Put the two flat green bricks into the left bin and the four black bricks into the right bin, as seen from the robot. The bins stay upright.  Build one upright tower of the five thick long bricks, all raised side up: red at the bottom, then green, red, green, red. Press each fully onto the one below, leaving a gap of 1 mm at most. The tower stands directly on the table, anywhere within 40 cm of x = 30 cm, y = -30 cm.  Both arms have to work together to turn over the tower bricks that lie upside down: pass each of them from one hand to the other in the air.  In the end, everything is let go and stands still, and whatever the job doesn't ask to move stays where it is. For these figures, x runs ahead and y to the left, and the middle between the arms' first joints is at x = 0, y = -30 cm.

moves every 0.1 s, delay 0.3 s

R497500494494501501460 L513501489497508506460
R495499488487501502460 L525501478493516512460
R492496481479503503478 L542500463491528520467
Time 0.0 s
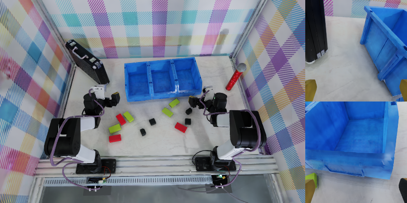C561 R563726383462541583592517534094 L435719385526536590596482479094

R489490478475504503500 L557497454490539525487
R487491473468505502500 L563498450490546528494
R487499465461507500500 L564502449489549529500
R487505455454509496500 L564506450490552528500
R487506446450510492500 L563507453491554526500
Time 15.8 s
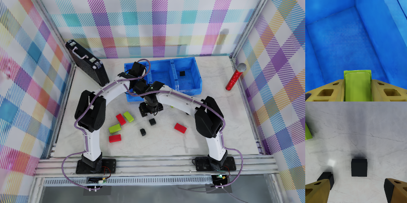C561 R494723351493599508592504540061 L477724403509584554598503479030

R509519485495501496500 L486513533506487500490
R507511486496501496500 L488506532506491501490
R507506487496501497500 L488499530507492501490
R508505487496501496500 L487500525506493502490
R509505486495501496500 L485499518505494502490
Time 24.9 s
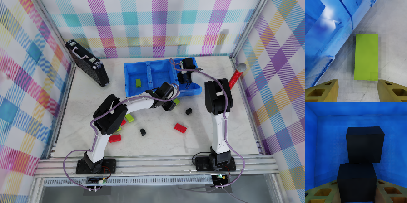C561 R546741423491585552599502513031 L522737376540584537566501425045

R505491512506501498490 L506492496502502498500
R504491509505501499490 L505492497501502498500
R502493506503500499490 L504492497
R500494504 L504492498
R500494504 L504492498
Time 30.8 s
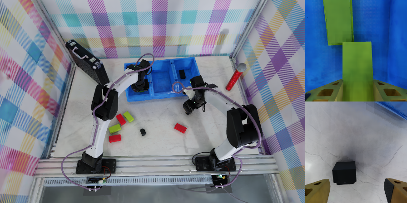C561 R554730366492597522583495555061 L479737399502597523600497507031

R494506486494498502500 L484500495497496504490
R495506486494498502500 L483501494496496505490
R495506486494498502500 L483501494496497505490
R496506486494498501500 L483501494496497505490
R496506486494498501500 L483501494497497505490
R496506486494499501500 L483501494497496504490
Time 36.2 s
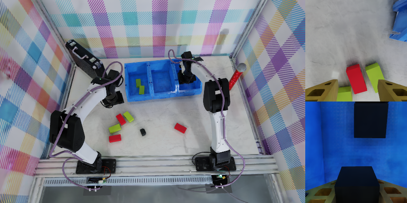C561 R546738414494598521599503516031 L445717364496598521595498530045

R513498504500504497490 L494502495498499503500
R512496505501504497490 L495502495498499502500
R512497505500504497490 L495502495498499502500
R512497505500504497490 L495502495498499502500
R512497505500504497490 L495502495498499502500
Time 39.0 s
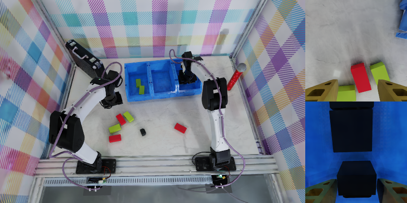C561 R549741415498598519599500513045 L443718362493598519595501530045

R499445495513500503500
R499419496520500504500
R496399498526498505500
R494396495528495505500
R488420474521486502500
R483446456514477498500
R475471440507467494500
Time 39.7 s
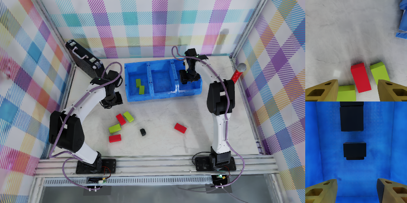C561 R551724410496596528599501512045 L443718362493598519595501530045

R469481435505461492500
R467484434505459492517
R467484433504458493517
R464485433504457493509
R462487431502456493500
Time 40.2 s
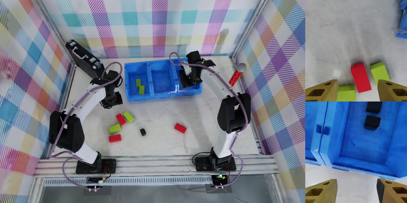C561 R545710387491594533590493543052 L443718362493598519595501531045

R457491432501456493500
R455493434500456493500
R451494438500456493500
R448495442499457493500
R445494449500458494500
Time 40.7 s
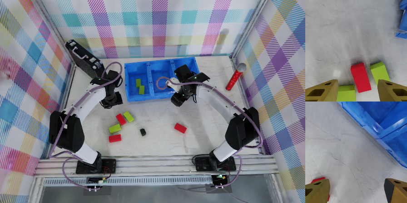C561 R531707365485595527559486579061 L443718362493598519595501531045

R441493457500460494500
R437495463500461494500
R437497463500461494500
R442507464499462492500
R447515465497463490500
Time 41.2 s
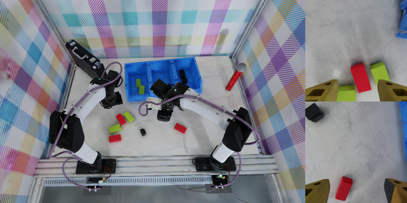C561 R504706343481597515504485599061 L443718362493598519595501531045

R467536474494473486500
R485553482492482483500
R501556488492490485500
R504550492494494489500
R502534493496495496500
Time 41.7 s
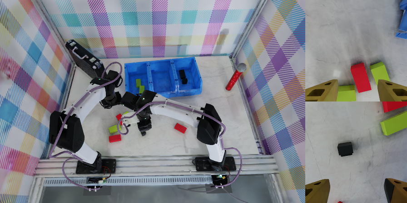C561 R483714333489599506467490594061 L443718362493598519595501531045

R501528494498496499500
R499518495499496501500
R497512496499496502500
R497507496499496502500
R498505495499496501500
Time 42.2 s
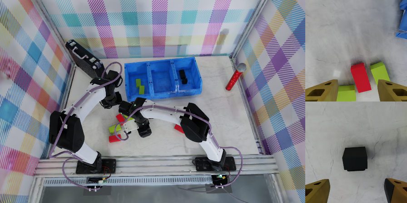C561 R485731332503600500463501593061 L443718362493598519595501531045

R500505495499496501500
R500505495499497500500
R500505494498497500500
R501505494498497500500
R501505494498497500500
R500505494498497500500
R501505494498497500500
R501504495499497500500
R500504494499497501500
R500504494499497501500
R501504494498497501500
R501504494498497500500
R501504494498497500500
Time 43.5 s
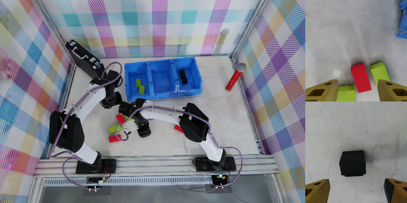C561 R484732332501600501462500593061 L443718362493598519595501531045

R501504494499497500500
R501503494498497500500
R501504494498497500500
R501504494498497500500
R501503494498497500500
R501503494498497500500
R501504494498497500500
R501504494498497500500
R500512494498496500500
R499520493499496500500
R498529492498496500500
R497533492498496500500
R495530492499495501500
R494525492499495502500
R494516492499495503460
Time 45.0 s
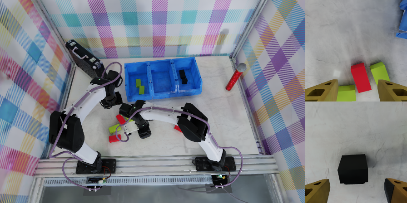C561 R485738332503600500462501593061 L443718362493598519595501531045

R495510492499496502460
R497507492499496502460
R499506491499496501469
R499506491499496501469
R499506491499496501469
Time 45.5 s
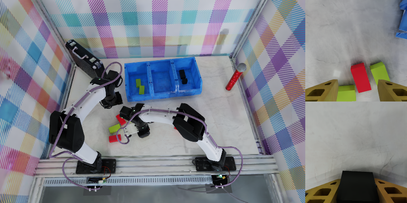C561 R484743332502600500462500592032 L443718362493598519595501531045

R500490491500496503490
R502475490501496505490
R508452491502498509490
R513431492504500512490
R530429502505511514490
R549441510504521512490
R567467517501531508490
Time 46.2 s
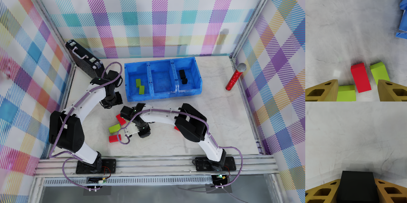C561 R485736331498600502462497592032 L443718362493598519595501531045

R571484524500536506490
R569490527500538507490
R563489529502538509490
R557486535505540511490
R553486540506540512490
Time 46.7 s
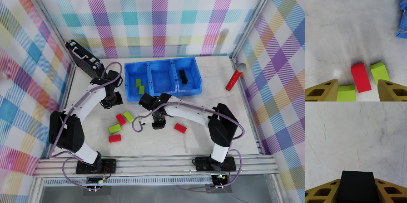C561 R509723339493599507498493600032 L443718362493598519595501531045

R547487546506540512490
R543489551506540511490
R535489557507540512490
R529488563507539512490
R520487572508538512490
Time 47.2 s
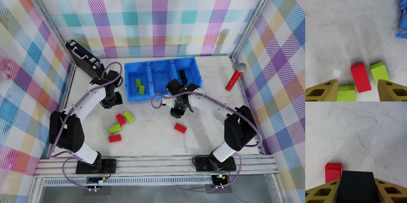C561 R532720354492599514547491588032 L443718362493598519595501531045

R516488575508538512490
R514489575508538512490
R515489575508538512490
R513500569506534510490
R512511563504530508490
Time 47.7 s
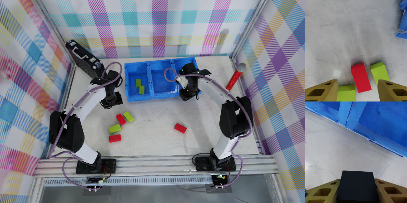C561 R546719379494597522585493552032 L443718362493598519595501531045

R506528543499520505490
R501539528497512502490
R498539517496505501490
R497534517498502500490
R497523519501501500490
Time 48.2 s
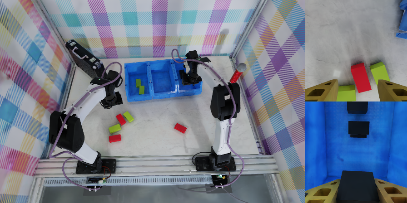C561 R551728403497597523599500515032 L443718362493598519595501531045

R497517519502501501490
R497506515503501501490
R498500513504500501490
R499495510505500501490
R499495509505500501490
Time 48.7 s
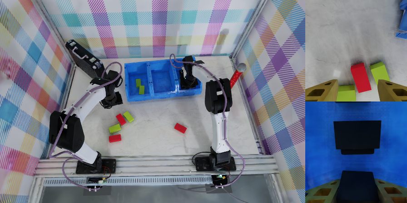C561 R550741406499599515599499513032 L443718362493598519595501531045

R499495509505500501490
R499495509504500501490
R499495508504500501490
R499495508504500501490
R499496508504500501490
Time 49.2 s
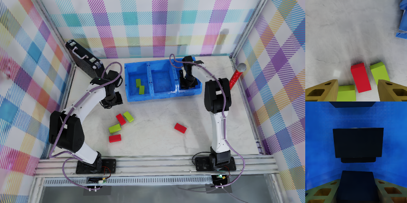C561 R550741406499599515599499513031 L443718362493598519595501531045

R499496508504500501490
R499495508504500501490
R499496507504500501490
R499496508504500501490
R499496508504500501490
R499496508504500501490
R499496508504500501490
R499496507504500501490
R499496507504500501490
R500496505503500501490
R500496504
R500497503
R500497503
R500497503
R500497503
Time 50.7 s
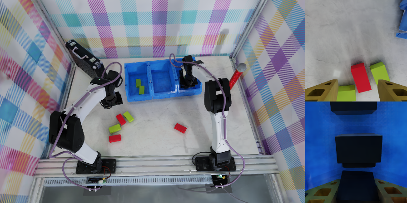C561 R550741408498598517599499513031 L443718362493598519595501531045

R500497503
R500497503502500501514
R500497502502500501514
R500497501501500500513
R500497500
R500497499
R500497499
R500483497503500501500
R500469495506500501500
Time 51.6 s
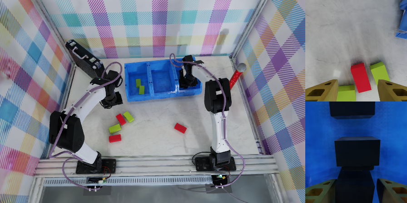C561 R550741408498598518599500512044 L443718362493598519595501531045

R500447492510500502500
R501426490514499503500
R501420478514495503500
R502427464511490501500
R504457443502483498500
R504482431495476495500
R502501422490471493517
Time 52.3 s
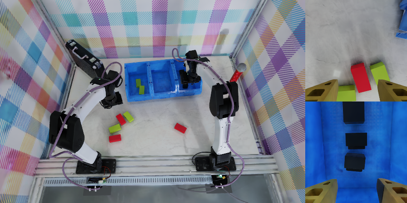C561 R551723405495595530599501513044 L443718362493598519595501531045

R499506419488469492517
R491504419488467493509
R483501419489465494500
R475501421488465495500
R473503420487466494500
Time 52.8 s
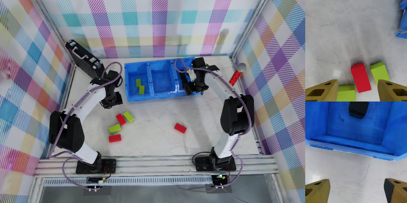C561 R555718379497597523592494539061 L443718362493598519595501531045

R470505422487467494500
R469507422486469494500
R475514432487474495500
R482521441489479495500
R493529457491486497500
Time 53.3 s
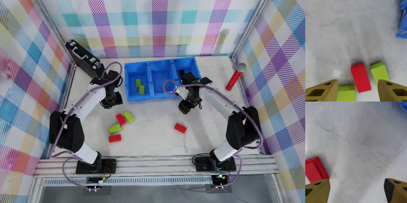C561 R544719356497599511570494571061 L443718362493598519595501531045

R498531471494491498500
R498527485498495501500
R497524492499496502500
R496517493499496502500
R497511493498496501500
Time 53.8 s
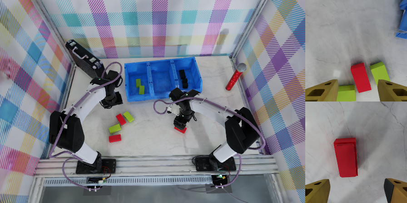C561 R539729340503600500554499584061 L443718362493598519595501531045

R498507491498496501500
R499506490497496500500
R500506488497496500500
R501505488496496500500
R501505487496496499500
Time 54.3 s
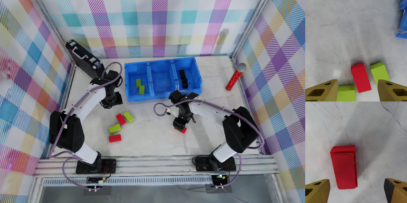C561 R538732341501600503554497584061 L443718362493598519595501531045

R501505487496496499500
R501505487496496499500
R501505487496496499500
R501505487496496499500
R501505487496496499500
R501504489496497500500
R501503492497498500500
R501501494
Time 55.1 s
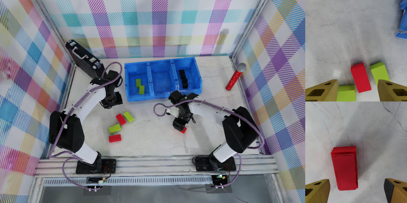C561 R537733340501600502553498585061 L443718362493598519595501531045

R500501495
R500500495
R500500495
R500500495
R500500496
R500500495
R500500496
R500500495
R500500495
R500500496
R496507493 L499501494498510502500
R493513490 L499501488496520503500
R493520491 L498502479494534505500
R494523495 L498503471492543505500
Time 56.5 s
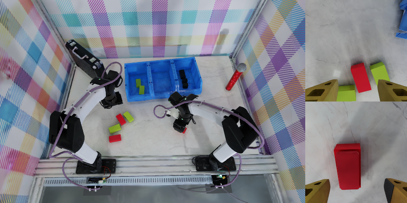C561 R538734339502600501552498586061 L443718362493598519595501530045

R495521500500502502500 L498504465490551505500
R495518502501502503500 L499504463488554505500
R494510502501502503460 L499505462488557504500
R495505502501502503460 L500505461488558503500
R495501501500502503460 L501506460488559502500
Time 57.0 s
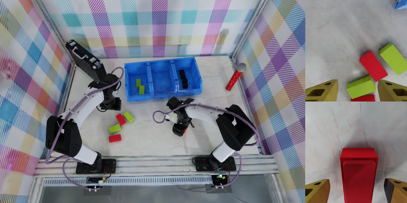C561 R537742336504600499549499587061 L442718355495599515598508484045

R496501500500502502470 L501506461488559501500
R496501500500502502470 L502514463489555500500
R496501500500502502470 L503521465489551499500
R496485499500502502490 L504530472491538499500
R496469498500502502490 L505534482494527498500
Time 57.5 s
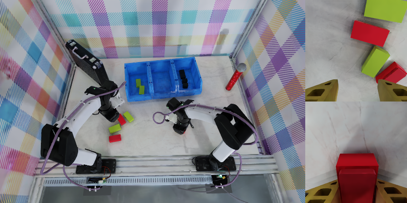C561 R537743336503600500549499587031 L440720344497600507567507426045

R477459498 L507531493498517497500
R459451499500502503490 L508527500500510496500
R441462499500502502490 L509517504501507496500
R437481497497504499490 L509511503500505496500
R443500495495505497490 L508508501498504497500
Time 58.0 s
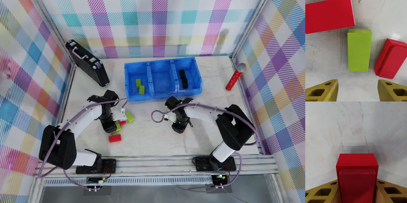C561 R533737337502600501549498587031 L439730335496600499542501409045

R448505496495506496490 L507508498497503497500
R462508498497506498490 L506508496496503498500
R472512499498506499490 L506507496496503498500
R487517498498505499490 L506507495496502498500
R491520501499504500490 L506507495496502498500
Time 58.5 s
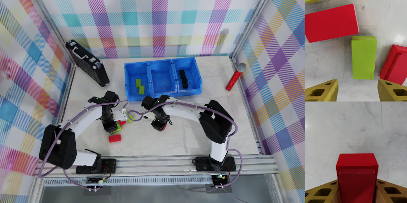C561 R504734338500600502547498588031 L440732337498600503540503408045

R491518504500503502490 L506507495496502498500
R493518503500503502490 L506507495496502498500
R496513501 L506507495496502498500
R498509499 L505506496497502498500
R498504499 L503504497498502499500
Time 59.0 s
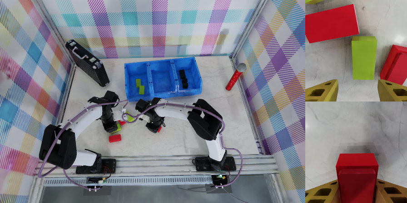C561 R501741337502600500549498587031 L440732337498600502539503408045

R499502499 L502502498
R500502498
R501502498
R501502498
R501502498
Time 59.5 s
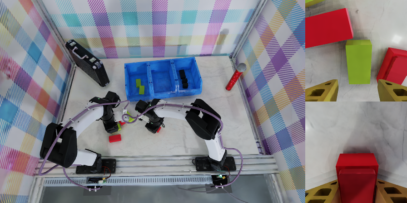C561 R501743338502600501550498587031 L441733336499600500538500408045

R501502498
R501502498
R501502498
R501502498
R500502498
R501502498
R501502498
R501502498
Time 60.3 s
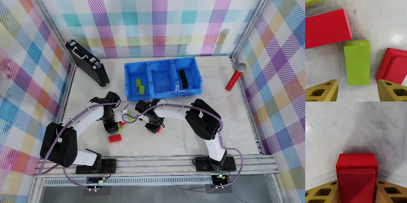C561 R501743338502600501551499586031 L442734336499600500537500407045

R501502498
R500502499
R501502499
R501502499
R501502499
R501502499
R501502499
R501502499
R501502499
R501502499499500500519 L500508501500499500500
R501502499499500500519 L501515502500498500500
R500501499499500500517 L502522503
L504523505501497499500
R500484502501500501500 L505519507502496499500
R501468502501501502500 L505516508503496499500
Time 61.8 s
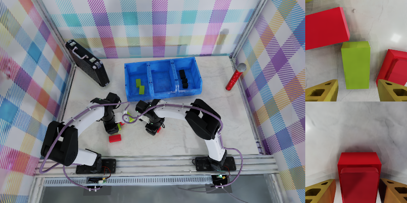C561 R501744337501600499551500586048 L441737336499600498537499407045

R504447501500508513500 L504509508503496499500
R507427499499516524500 L503504506503497499500
R509418499500523537500 L502500505502497499460
R510423501499527544500 L501499503501497499460
R507436501498526549540 L500499502501497499471
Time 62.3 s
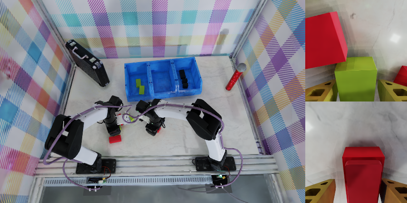C561 R501740335498600497553504584049 L442744336499600498538498408045

R501442502498523553540 L500499502501498500471
R497437503500519558526 L500499501501498500471
R495428505503515561506
R497417506508508564500 L500483500
R500409505512502564500 L500467498502498499490
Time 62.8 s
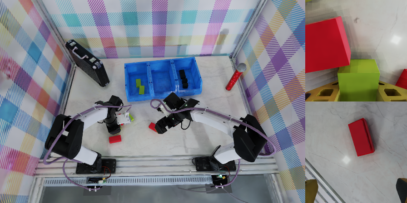C561 R513720331445584500569545557090 L443744337499600499539499408031

R505405501517493560500 L512446496508500490490
R509401496523486554500 L524429497515502482490
R502408493526482542500 L541428495522506471490
R495416488529481532500 L551435492524510464490
R486435488525485521500 L558442491525515459490
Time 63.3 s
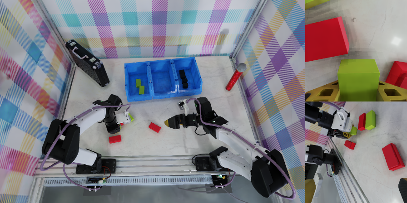C561 R518702333405530511532582548093 L446734337506600506537504407031

R482455491520491513500 L561448491526518457490
R487469493515495508500 L565446497528522456490
R494474498513499506500 L568439502531524455490
R499476503512502505500 L569432504534527454490
R499477503511503505500 L569426504536529454490
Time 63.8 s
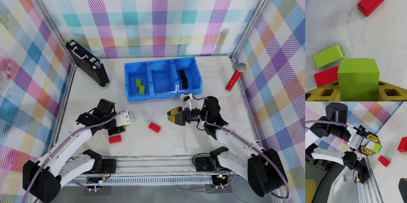C561 R514687330400505497502578562093 L465715332551581529523519405031

R499478503511503504500 L565422503537531456490
R500478503510503504500 L562418501538531457490
R500479504510503504500 L553424500536528462490
R500479504510503504500 L545431497534525466490
R500479504510503504500 L532437496530520471490
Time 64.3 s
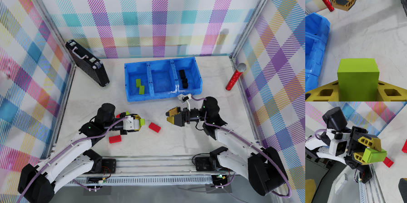C561 R514686330400504496501578563093 L489700332590538523505543410031

R500479504510503504500 L523440495526516475490
R500479504510503504500 L513450495520510481490
R500479503510503504500 L507459497515506486490
R500481503509502504500 L503465499511503489490
R500484503507502503500 L502471501508501492490
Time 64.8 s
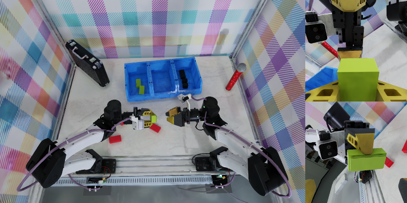C561 R514686330400504496501577563093 L501691331599512506497562421031

R499488503505502502500 L501474502506500493490
R499490503504502501500 L501476503506500494490
R499490503504502501500 L501476503506500494490
R499490503504501501500 L501476503506500494490
R500491502504501501500 L501476504506499494490
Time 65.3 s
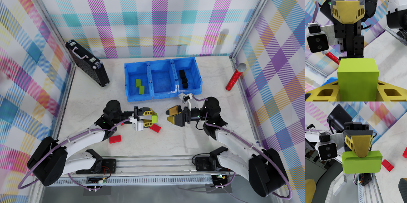C561 R514683330400502497500574567093 L502687330600507502497567426031

R500492502503501501500 L501476504506499494490
R500493502503501501500 L501476504506499494490
R500493502503501501500 L501476504506499494490
R500493502503501501500 L501476504506499494490
R500493502503501501500 L501476504506499494490
R500493502503501501500 L501477504505499494490
R500493502503501501500 L501482503504499495490
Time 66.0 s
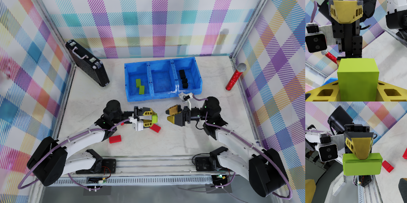C561 R514683330400502497500574568093 L502687330600506502497567426031

R500494501503501501500 L500489502502499497490
R500496501 L499494501
R500498501 L499495501
L499496501
L499495501
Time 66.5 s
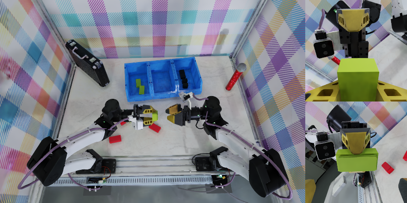C561 R513681330400501498499573569093 L503682331600502502500570429031

L499496501
L499496501
L499496501
L500496501
R488499500 L499496501
R476500499500500501500 L499496501
R467500499 L499496501
R466504504 L499496501
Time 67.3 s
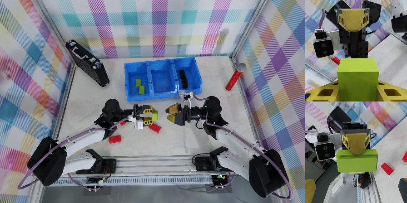C561 R513681330400501498499572569093 L503682331600502502500570429031

R472503507498504501500 L499496501
R476501508499504501500 L500496501
R486501507499504501500 L500496501
R493500507498503500500 L499496501
R497502505498502500500 L499496501
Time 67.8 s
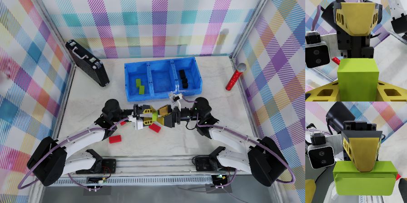C561 R501681328400500496497571570093 L503682331600502502500570428031

R498503503 L500496501
R498504502497501499500 L499497501
R498505502497500499500 L499497501
R498505501497500499500 L499497501
R498505501497500499500 L499497501
